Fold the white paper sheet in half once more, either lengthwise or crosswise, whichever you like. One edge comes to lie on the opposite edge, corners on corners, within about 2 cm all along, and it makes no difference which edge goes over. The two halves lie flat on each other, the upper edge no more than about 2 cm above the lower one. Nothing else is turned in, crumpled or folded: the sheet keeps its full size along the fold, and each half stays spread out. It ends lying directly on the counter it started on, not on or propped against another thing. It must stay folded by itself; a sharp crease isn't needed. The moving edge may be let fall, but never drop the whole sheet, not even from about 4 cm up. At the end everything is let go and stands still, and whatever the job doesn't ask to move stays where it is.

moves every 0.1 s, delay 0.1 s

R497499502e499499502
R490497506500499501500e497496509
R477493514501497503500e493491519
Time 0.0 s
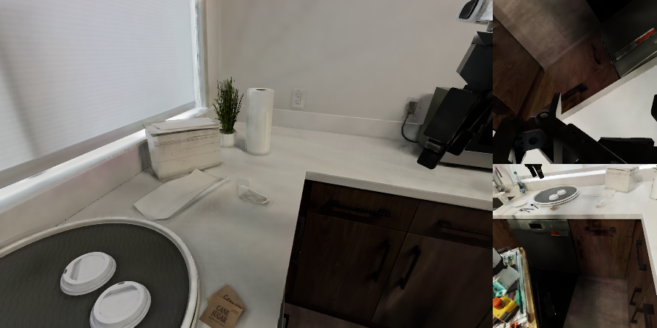C525 R572537333492599513418501443088e658472235

R461489524501495506500e487485533
R445486534501494508500e480481548
R431486543501493509500e472478562
R418489552500492510500e462478574
R408494560501491510500e452482583
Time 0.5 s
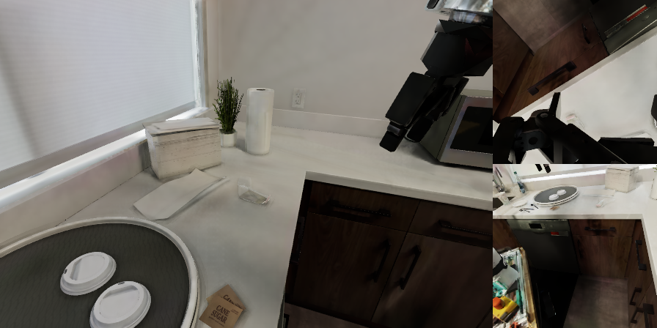C525 R558534341483597516420496440088e653468245

R399501566502491510500e441488589
R391510570503491510500e432497592
R386519572504491509500e423508591
R416517554503493505500e440510567
R415524554505494505500e435519563
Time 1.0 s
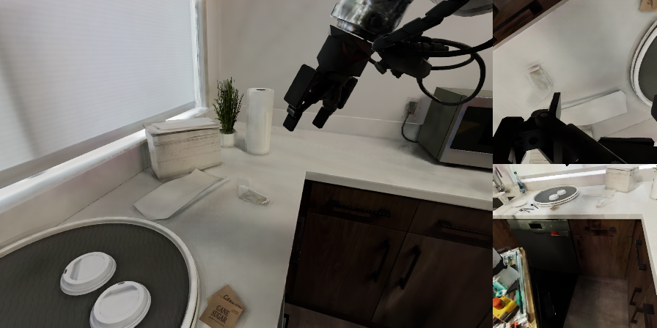C525 R524536361468593517427487433088e635465271

R410530554507494506500e431528559
R399538555510493507500e423539558
R392552552511492506500e415551556
R392563547512492505500e412562550
R396568540514492504500e415569541
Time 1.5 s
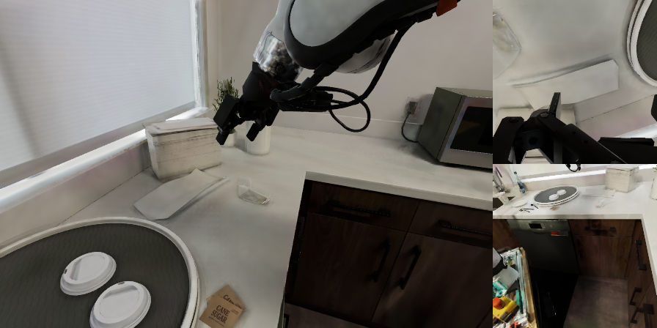C525 R492551376459589521432486428088e612475291

R403568532515492504500e421574532
R412563523515492503500e430574522
R423557515514491503500e440571514
R433548510514492503500e450566508
R445539506513492503500e461558505
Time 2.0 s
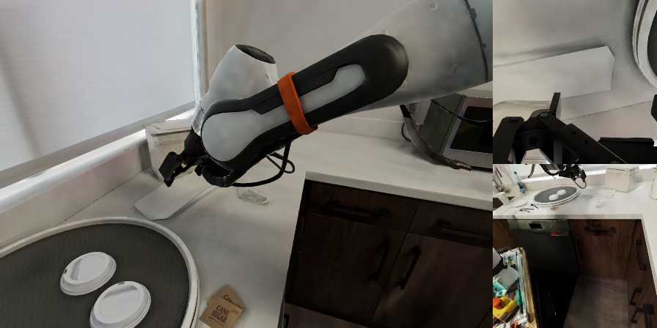C525 R461578382453584528439492421088e587497301

R457528505511493502500e470547502
R469516506509495501500e480534501
R481504508507497501500e488522501
R488495509505498501500
R493492509504498500500
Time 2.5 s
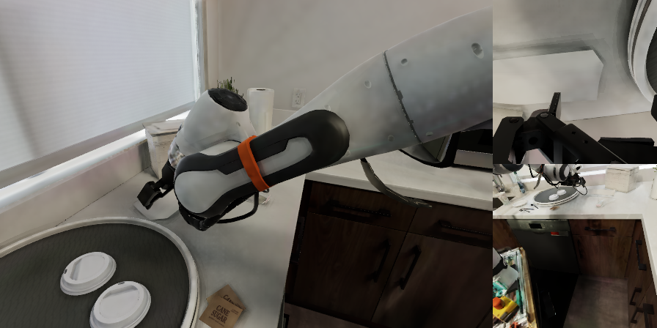C525 R449590381449580532444497417088e578511301

R495492507504498500500
R497494506504498499500
R498497506503498499500
R498498505503499499500
R498499503
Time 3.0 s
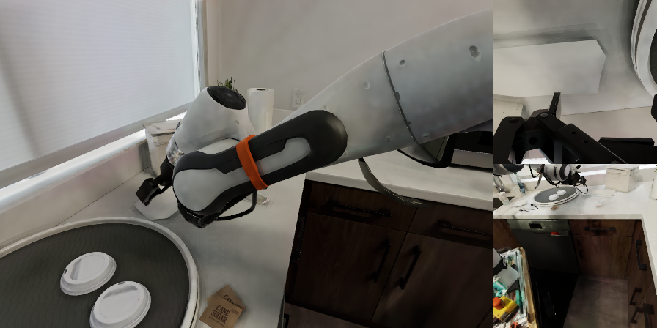C525 R448588382449579533445499417088e577511301

hold
hold
hold
hold
hold
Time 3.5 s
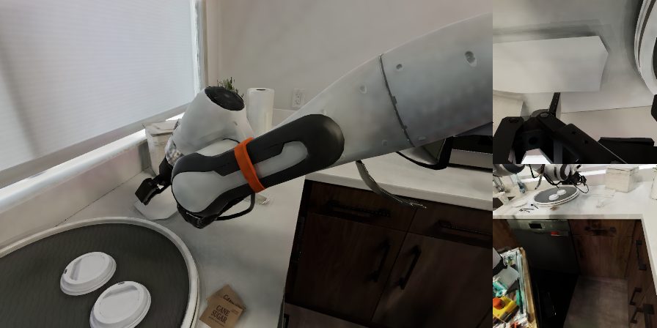C525 R447588383449579534445501416088e577513302

hold
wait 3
R495509502500496502460
R489518506501492504460
R483527509502489506460
R479532514502487508460
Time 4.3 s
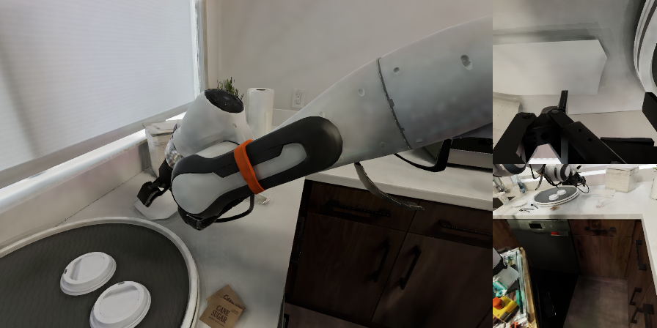C525 R447591383448579533448501414069e576515303

R477531516503487509470
R477526516503488510481
R478519515503490510491
R482509511502494508500
R486505509501497507500
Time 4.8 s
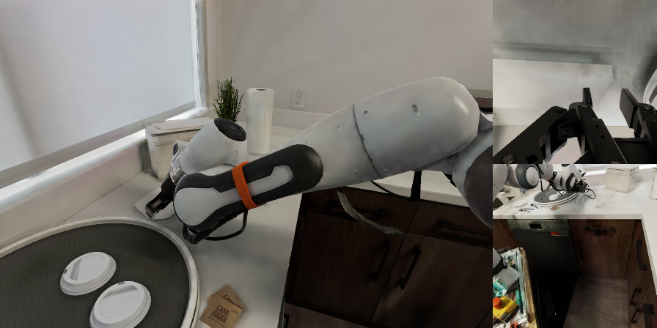C525 R442603386440576526461501408034e576528310

R489503506501498506500
R492503503500499505500
R494505503500499505500
R495504504500499504500
R497504503500500504500
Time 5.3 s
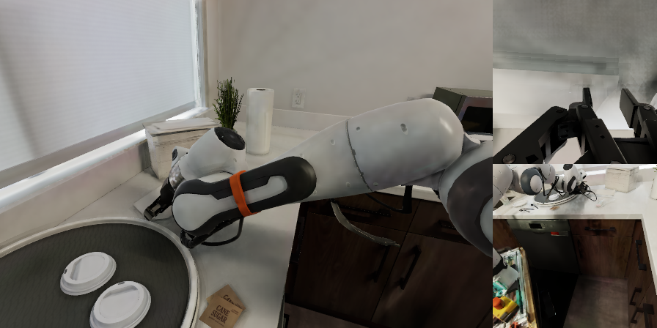C525 R440606387438574526463501407034e575534311

R499506502500500504500
R501508501500500504500
R501508500500500504500
R501508500499499503500
R502508499
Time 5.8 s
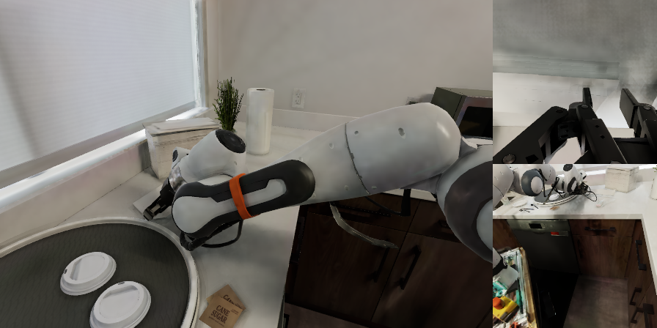C525 R439606387437573526463502407034e575535311

R502508499
R502508499
R502508499
R502508499
R503508499
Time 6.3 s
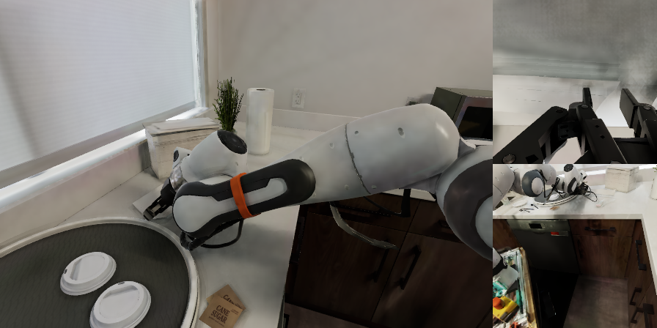C525 R439606387436573526463501407034e575535312

R503508499
R503508498
R503508498
R503508498
R503508498
R503500498
R503493498
R503493498499500499466
R503494498499500499466
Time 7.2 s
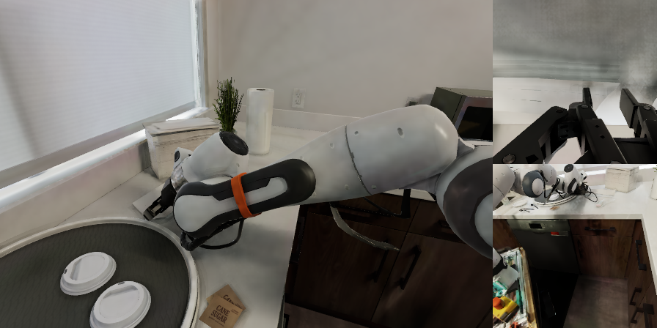C525 R439606388435572526464500407033e576535312

R503494498499500499468
R503495497499500499479
R504495498499500499490
R504495499500500499491
R504495499500500499491
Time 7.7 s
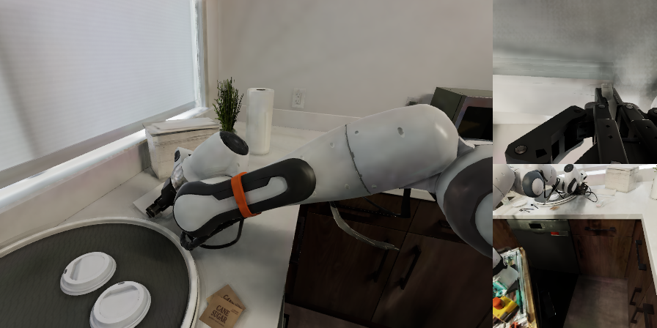C525 R439606387435571525464500407009e576535312

R503495499500500499491
R503495499
R502495500
R501496500
R500496501
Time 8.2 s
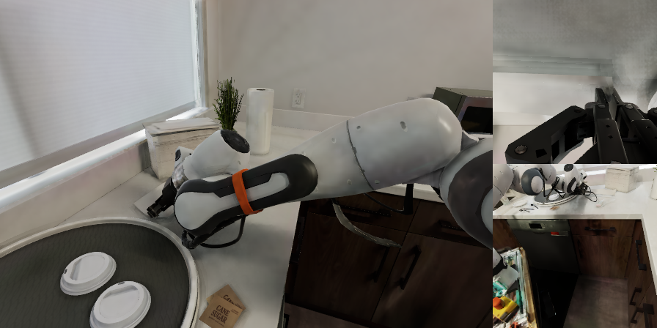C525 R440605387435572525464500407009e576533312

R502475505502501504491
R505455508503502508491
R512437517503504509491
R519429522502505509491
R526432530500505507491
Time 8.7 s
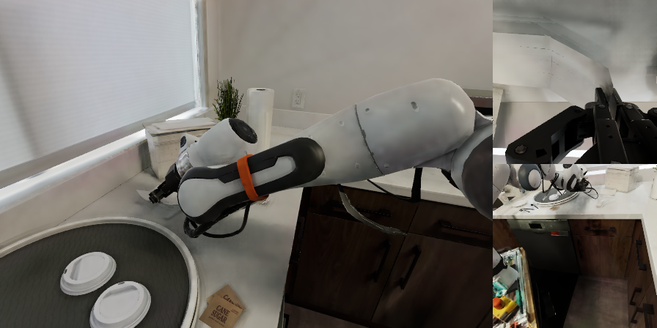C525 R441593391432567530461501408009e579526313

R531439535499505506491
R523462524498504504492
R512482510498502503492
R501497497
R494504491
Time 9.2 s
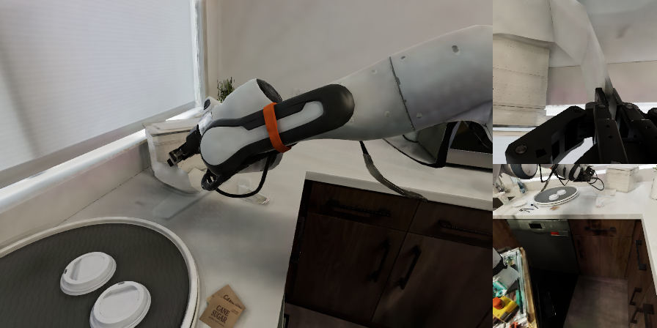C525 R451574403430563535454499411009e586514316

R493503493
R494500496
R495498499
R496498502
R498499503
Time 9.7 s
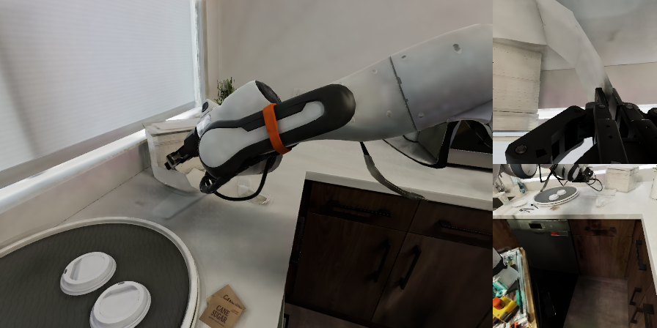C525 R450575400430563533455497411008e586513315

R499500504
R499501503
R498501502
R497501501
R497501501
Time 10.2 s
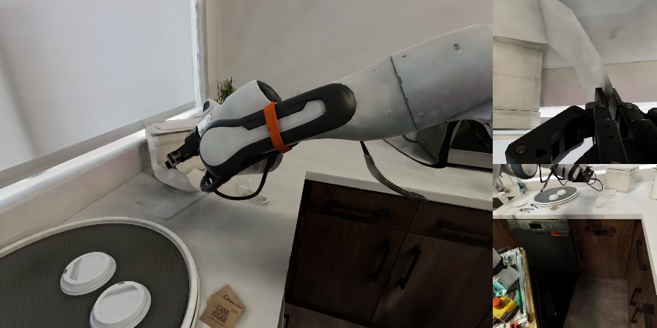C525 R450575401429563533455497411008e586513316

R497501501
R498500502
R498499502
R498499501
hold
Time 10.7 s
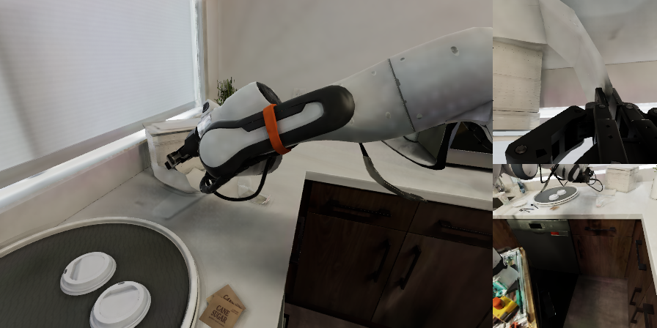C525 R450575401429562533455497411008e586514316

hold
hold
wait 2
R508494511
R515488523500502500492
R523483534499503501492
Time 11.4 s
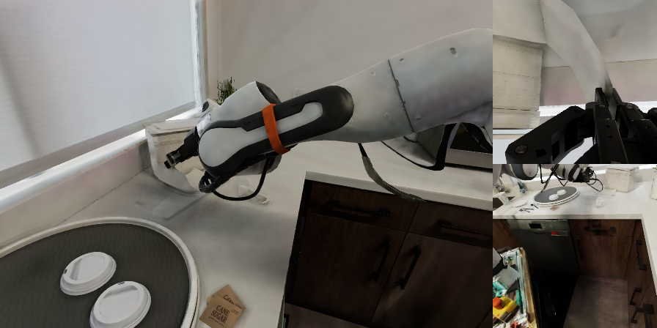C525 R450574402429562534455497411008e586514316

R521486528498503500492
R523490529497502500492
R523493529496502500492
R525494533496502500492
R521496527496502500492
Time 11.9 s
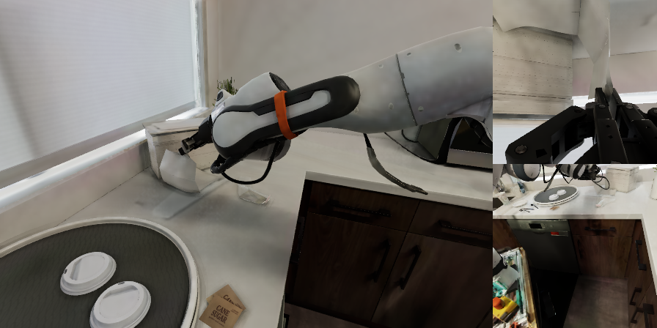C525 R458570415430561537451496413008e589514320

R521503528497502500492
R520510529496501500492
R521514531496501500492
R521522533496501500492
R521527532496501500492
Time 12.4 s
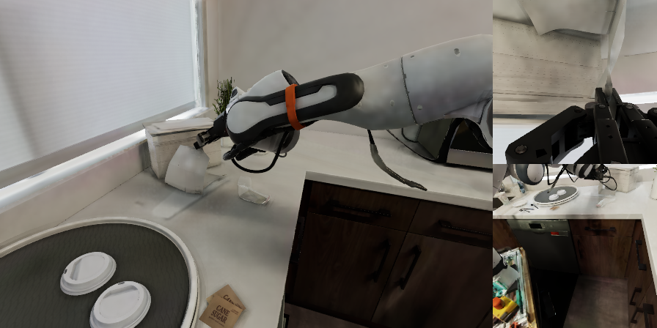C525 R466570427431561538448494415008e593517324

R518531527496501499492
R511525518497500500492
R506520513
R503516509498500500492
R503514508
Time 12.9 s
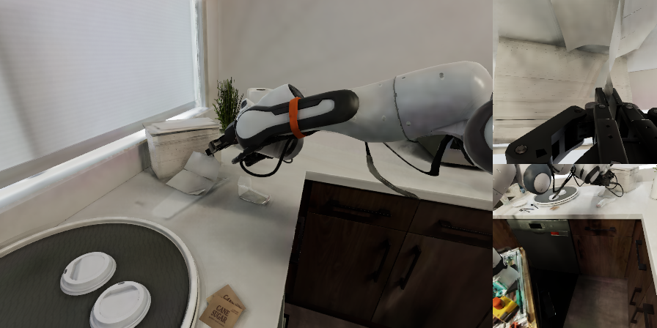C525 R472580436432562539446493416008e594525329

R503512507
R503511506
R503509505498500500492
R503509505
R504508504
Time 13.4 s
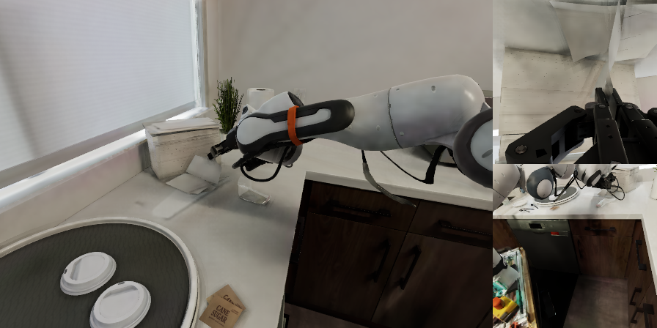C525 R473584439432562539445493417008e593529329

R504508504
R503506503
R502504502497499500522
R501501500497499500522
R501500500498499500521
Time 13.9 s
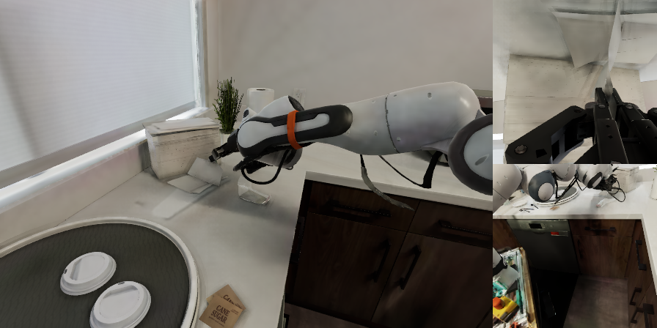C525 R474587440432562539445492417013e593532330

R501499499498499500512
hold
hold
hold
hold
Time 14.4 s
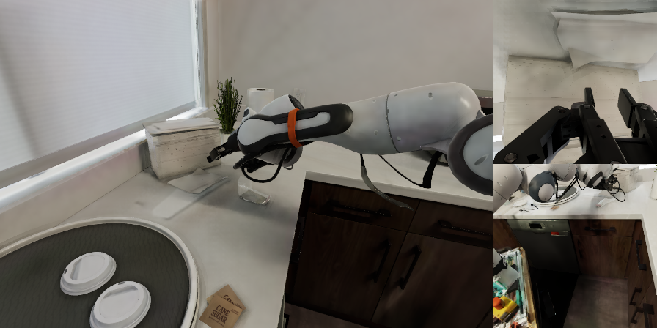C525 R474587440432563538445491417030e593532330

hold
hold
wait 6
R509480495
R517460490
R528441484
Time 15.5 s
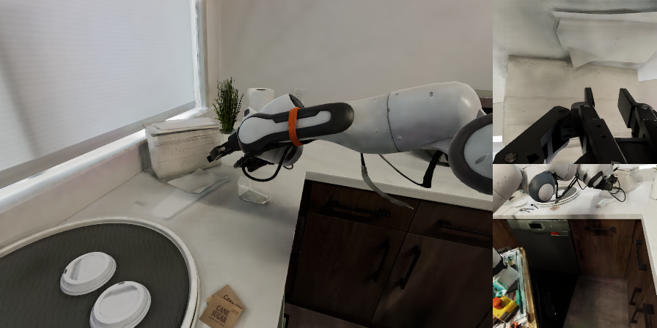C525 R474585440432563537446491417030e594530330

R538430477
R534448477
R528472479499500496500
R520495483499501496500
R513508486499501497500
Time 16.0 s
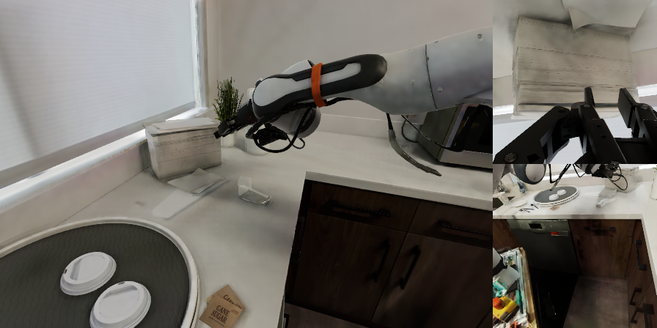C525 R481564437430561537446490416030e602512329

R510510491
R509506495
R507502496
R505500496
R503500497
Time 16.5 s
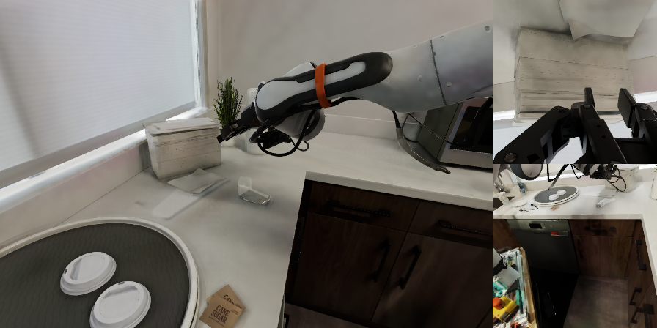C525 R484567435432563538446491417030e604509328

hold
hold
R499501501
R498501502
R498500502
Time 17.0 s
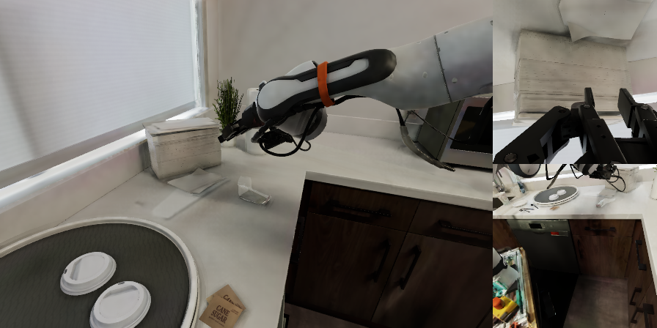C525 R484566434432563537446491417030e604507327

R498500502
R498500502
R498500502
R498500502
R498500502
R498500502
R498500501
R497500501
R498500501
R498500502
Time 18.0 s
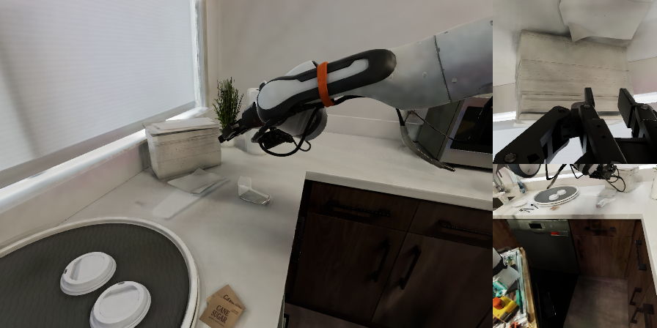C525 R484566434432563538445491417030e604507327

R499501502
R499501502
R499502501
R499502501
hold
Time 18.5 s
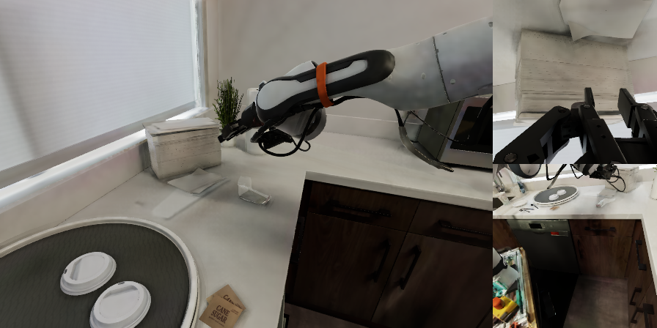C525 R484566435432563538445491417030e604507327

done
